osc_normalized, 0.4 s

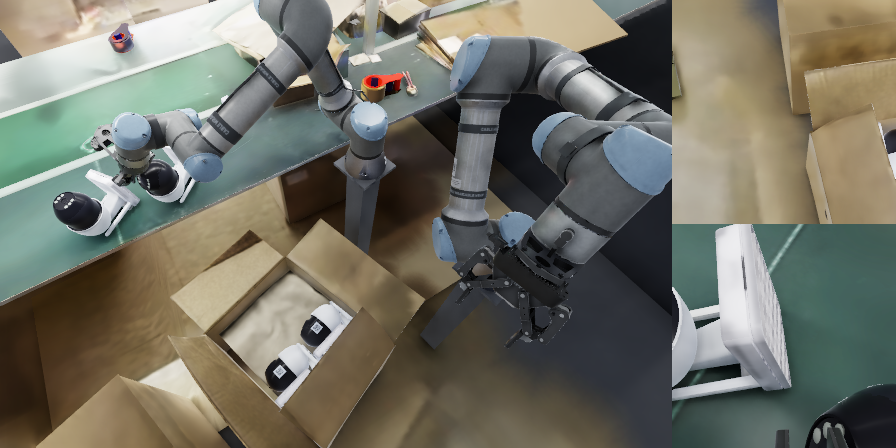R 655 -587 174, 17 -50 -85, -95 -32 0, 21. L 374 339 438, 51 3 -86, 1 -100 -3, 88. Camera 656 313 995, -35 -40 -85, -75 66 0

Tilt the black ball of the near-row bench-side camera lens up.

[-0.139, -0.044, 0.054, 0.000, 0.000, 0.000, 0.50, 0.000, 0.000, 0.000, 0.000, 0.000, 0.000, -1.00]
